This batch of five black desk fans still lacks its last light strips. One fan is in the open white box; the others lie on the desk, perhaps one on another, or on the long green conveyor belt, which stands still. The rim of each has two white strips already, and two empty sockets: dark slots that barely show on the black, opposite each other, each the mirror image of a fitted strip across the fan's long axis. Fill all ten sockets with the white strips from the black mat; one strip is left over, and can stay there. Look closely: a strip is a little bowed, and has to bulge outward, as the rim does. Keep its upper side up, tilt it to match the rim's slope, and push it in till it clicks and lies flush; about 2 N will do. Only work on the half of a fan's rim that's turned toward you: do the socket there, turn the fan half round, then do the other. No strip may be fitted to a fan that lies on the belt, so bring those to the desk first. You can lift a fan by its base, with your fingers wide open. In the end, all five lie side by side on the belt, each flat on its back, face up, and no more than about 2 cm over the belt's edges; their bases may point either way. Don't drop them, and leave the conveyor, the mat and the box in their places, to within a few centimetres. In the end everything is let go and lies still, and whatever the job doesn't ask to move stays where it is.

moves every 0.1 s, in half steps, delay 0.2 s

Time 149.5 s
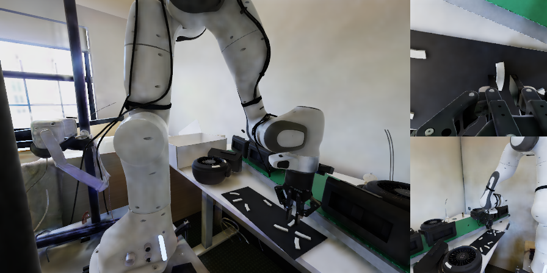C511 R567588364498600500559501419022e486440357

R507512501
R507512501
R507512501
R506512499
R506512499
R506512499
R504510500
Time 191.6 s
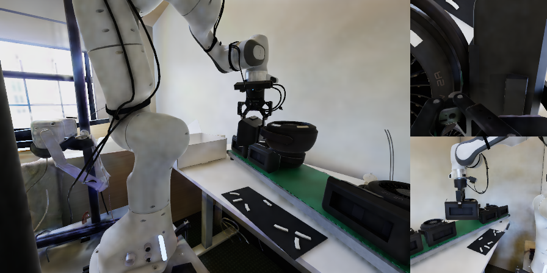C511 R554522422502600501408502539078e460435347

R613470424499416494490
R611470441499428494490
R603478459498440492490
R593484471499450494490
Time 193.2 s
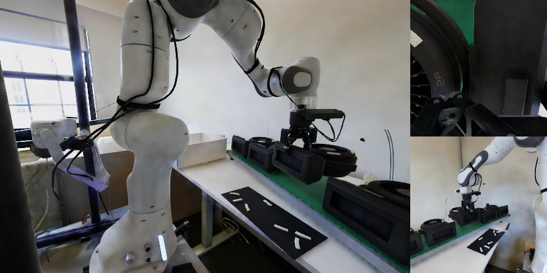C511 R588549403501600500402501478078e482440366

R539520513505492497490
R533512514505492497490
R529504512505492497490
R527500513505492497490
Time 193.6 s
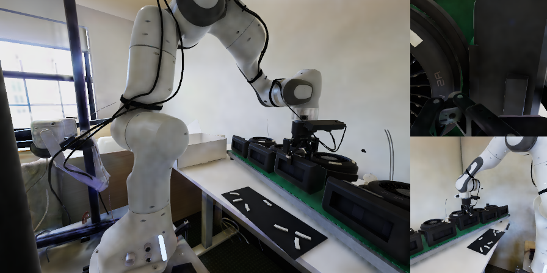C511 R590557403501600499402501478078e486442370

R525498514506492499490
R523498513508492498490
R520500512506492499490
R517500511506492499490
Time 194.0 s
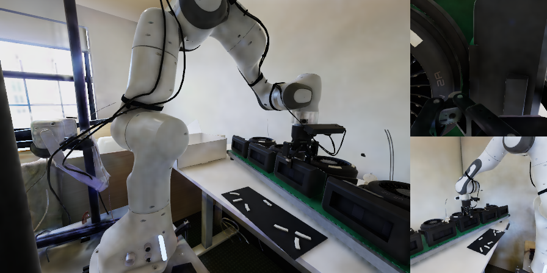C511 R590560403500600498402499478078e487443372

R514502509506492499490
R509508509506492499490
R509508509506492499490
R508506507504492500490
R508506507504492500490
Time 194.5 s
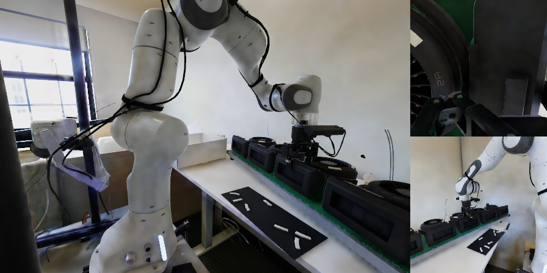C511 R590561403500600498402500478078e488443372

R508506507504492500490
R508506507504492500490
R508506507504492500490
R506504508504492500490
R506504506504494500490
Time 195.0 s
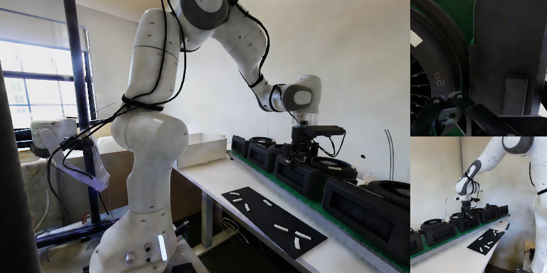C511 R590561403501600498403500477078e488443372

R503502505
R501500506
R500500504
hold
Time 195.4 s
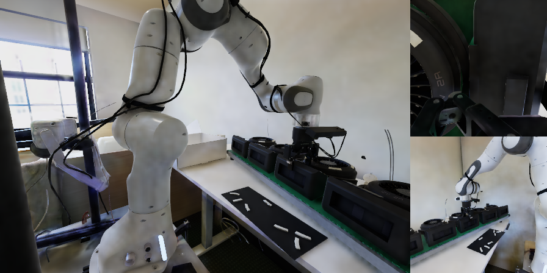C511 R591562404501600500403501475078e488443372

hold
hold
hold
R500500500500502500514
R501500497500502500507
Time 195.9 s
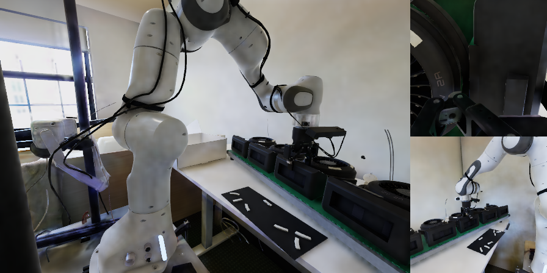C511 R591562404501600500403501474078e488443372

R501488497500502500507
R502476495
R502452492
R498430492
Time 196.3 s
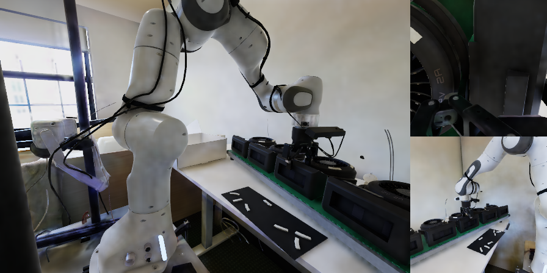C511 R591561405501600501403501474085e488443372

R494410510
R492394527
R486404559
R480422586494504501500
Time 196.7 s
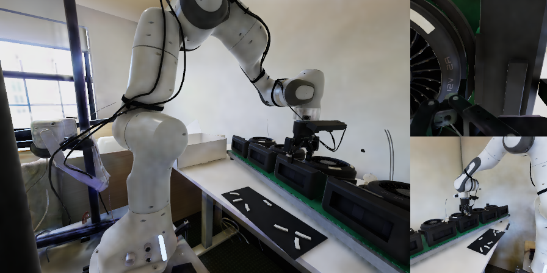C511 R592552408501600503404501473085e487442371

R473452612491504500500
R469474625489504501500
R466490632488506499500
R465498630488506499500
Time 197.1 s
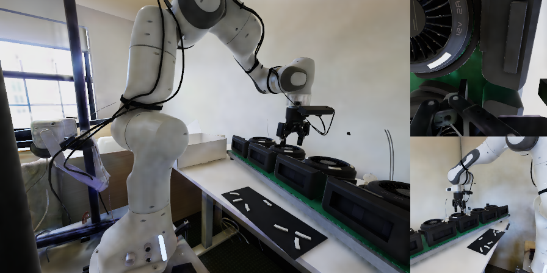C511 R588542427500600505404502472085e485442373

R461502623488508499500
R458504613490508498500
R464510590490508498500
R471518568490508498500
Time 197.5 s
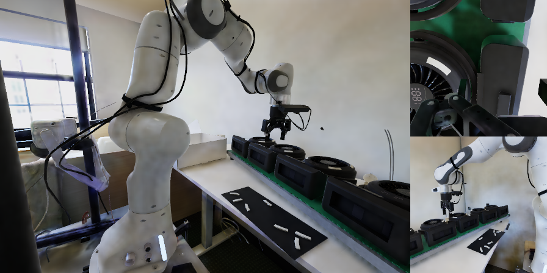C511 R580543450500600504404501472085e486445380

R486524533490508498500
R498530510492508498500
R508520494492508498500
R512508489494508497500
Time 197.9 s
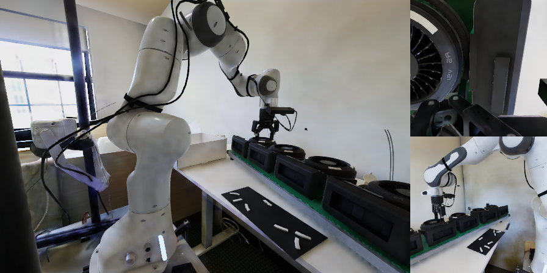C511 R574547461499600503404499472085e486447386

R512498489495508496500
R512492489495508496500
R512492489495508496500
R511494487495506496500
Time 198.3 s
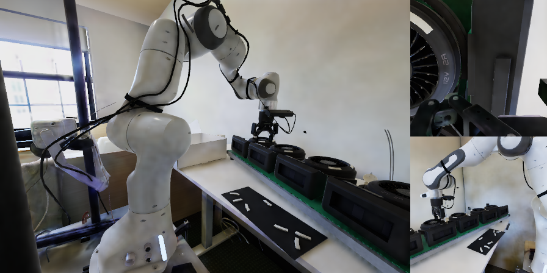C511 R574549461498600502404499473085e487448387

R509496486495502496500
R506498490
R502498495
hold
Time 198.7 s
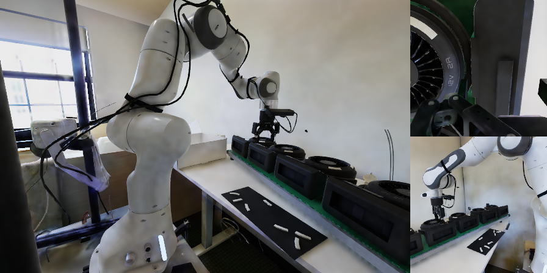C511 R576548460500600501403500475085e487448387

R496500500
R496500500
hold
hold
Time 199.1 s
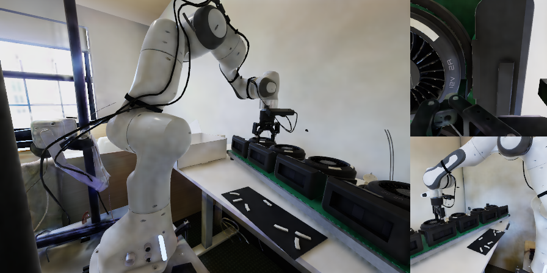C511 R576548460501600500403500475085e487448387

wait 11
R499510498
R500520500
R501532502
R505542504
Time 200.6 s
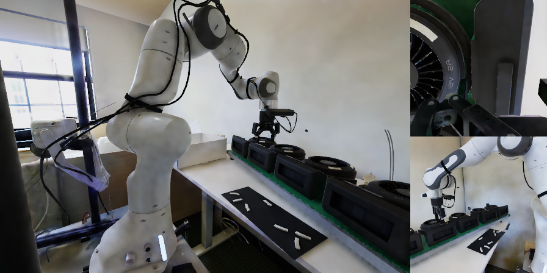C511 R575549459500600499403500475085e487448387

R506546506
R507548510
R507544512
R507538512
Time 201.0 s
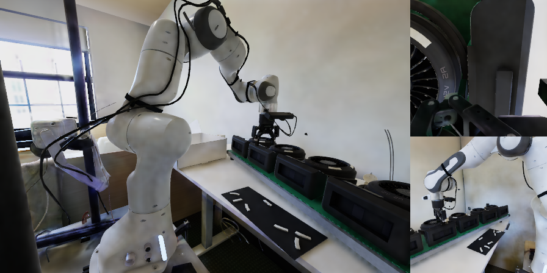C511 R575554458500600499403500475085e487449388

R508530514
R508524514
R506522515
R505520513
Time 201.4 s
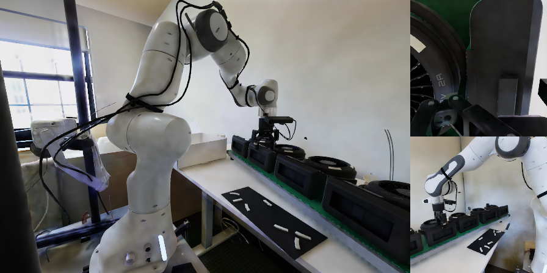C511 R575558458500600498403500475085e488450389

R505520513
R505520513
R505516513
R506514515
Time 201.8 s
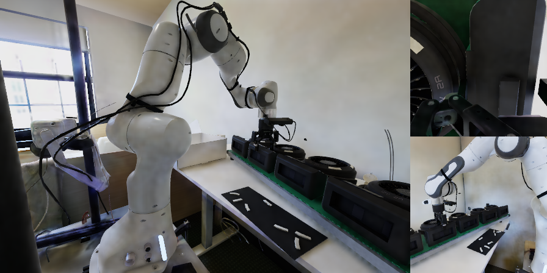C511 R575559458501600498403500475085e488450389

R508512514
R508510514
R508510514
R508510514
R507510512
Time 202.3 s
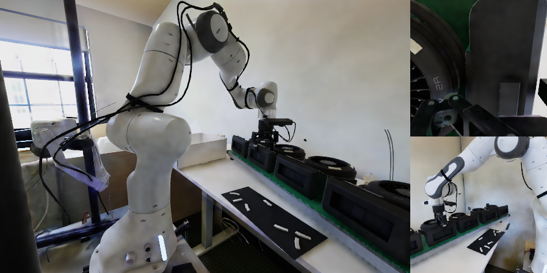C511 R575560458501600498403500475085e488450389

R505506509
R506502506
R505498504
R505496504
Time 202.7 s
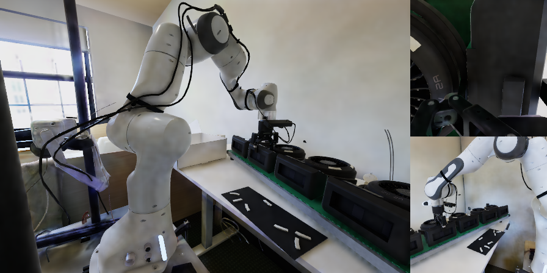C511 R575562459500600500403500475085e489451390

R504496503
hold
hold
hold
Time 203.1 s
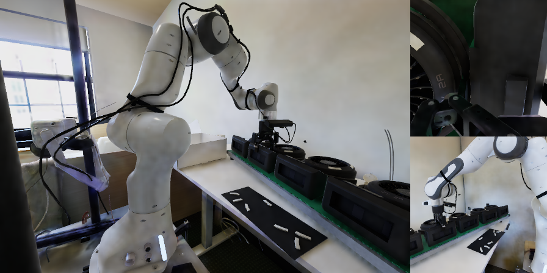C511 R576561460501600500403501475085e489451390

hold
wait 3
R497498499500500500479
R497498499498500501479
R499498498500500500483
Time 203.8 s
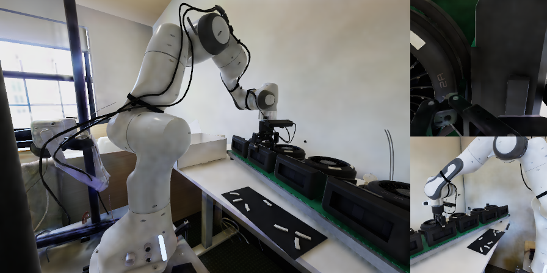C511 R576561460501600500403501475082e489451390

R504502500500500500487
R504502500500500500487
R504502500500500500487
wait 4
R505484502501500497490
R507468505503500496490
R506444506504500495490
R504420507506500494490
R488394504506500494490
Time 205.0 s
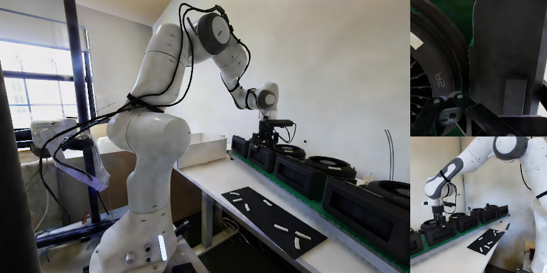C511 R576561460500600500403500475078e489451390

R473376496504500495490
R455354488
R446340484
R437334479
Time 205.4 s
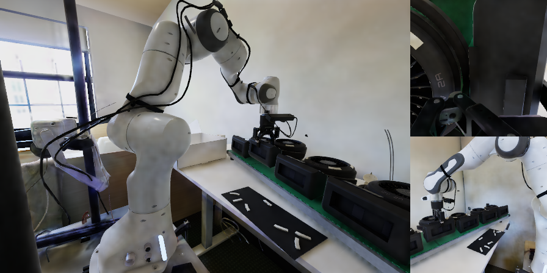C511 R576550461501600503403501474078e487448386

R431336478501500493490
R417360472501490493490
R402382466499480494490
R375418453499462494490
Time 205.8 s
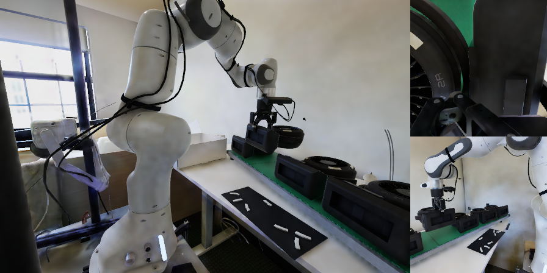C511 R569529459501600504404502471078e480442378

R351448441499444494490
R325470430500426491490
R309482423500416491490
R304488421502408492490
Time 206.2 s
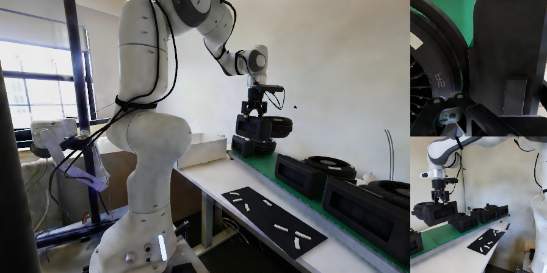C511 R552521456500600502414501449078e471438366

R307494424506406490490
R330504432507414492490
R353516440509422491490
R391534454509440491490
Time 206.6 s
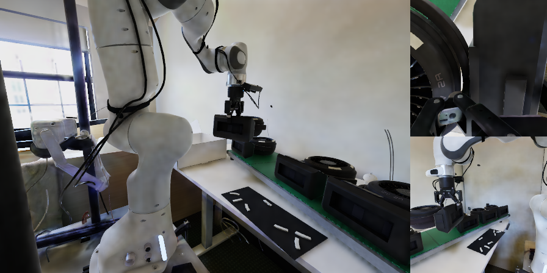C511 R525521448498600501445500416078e461435351

R423550466509456491490
R456566476509472491490
R475576486507484492490
R487582493508490494490
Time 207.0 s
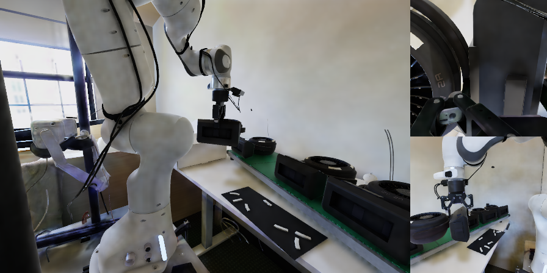C511 R512529443499600501468501405078e456436341

R493586499506494494490
R497588504506496494490
R500590504504496495490
R499590507504496495490
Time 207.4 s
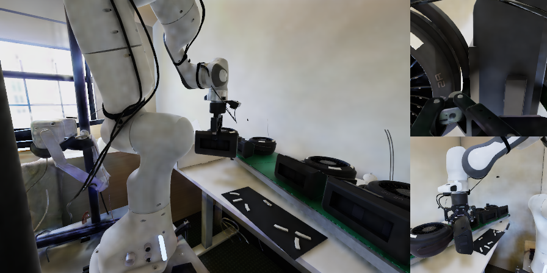C511 R511543443499600502471502404078e458436343

R499588507504496495490
R497582506505496497490
R494576506505498497490
R491560505507498496490
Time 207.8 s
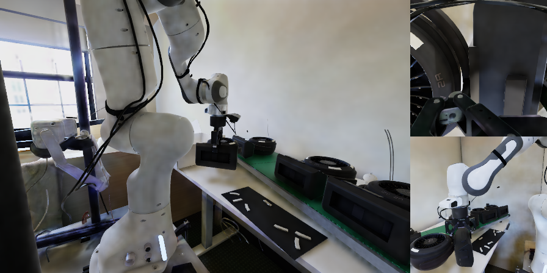C511 R512558443500600501471501404078e461435351

R489546506507498496490
R488532502506498499490
R487522500506498499490
R486512499506498499490
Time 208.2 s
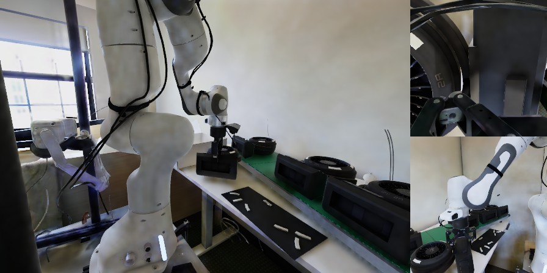C511 R512569443501600500471500404078e464435359

R484508500506498499490
R481504499
R481502499504498500490
R479502495
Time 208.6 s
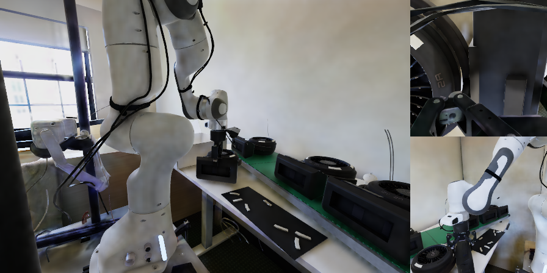C511 R512572442501600499471499404078e465436362

R480502492
R478504489504498500490
R476508485
R475506486
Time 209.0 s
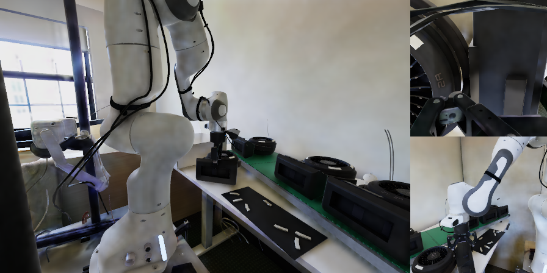C511 R512573442500600499472499404078e466436363

R475506486
R475506486
R475504486
R475504486
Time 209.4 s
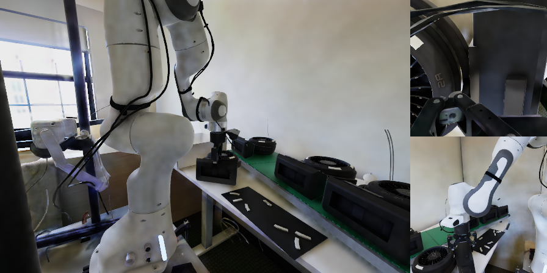C511 R512574442501600499472499404078e466436362

R475504486
R476504488
R476504488
R476504488
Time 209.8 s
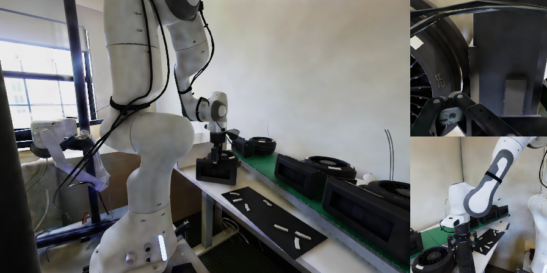C511 R512574442501600500472500404078e466436362

R476504488
R488504495501498502514
R500504500501498502508
R500494500501498502508
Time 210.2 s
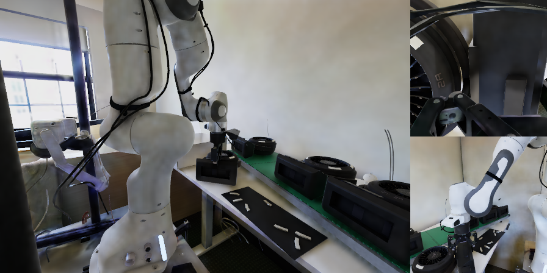C511 R512574442501600500472500404078e466436362

R500482500
R502456499
R504432498500502500500
R518412486498508501500
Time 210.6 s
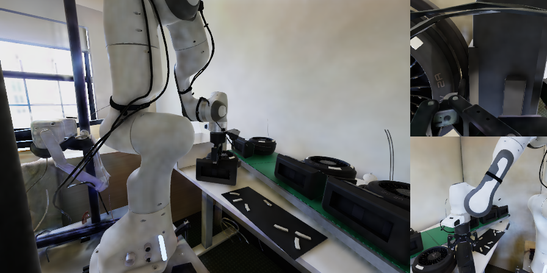C511 R512573442501600500472501404086e465436360

R533400473500516500500
R563410448500532500460
R587426426497544499460
R607450404496554497460
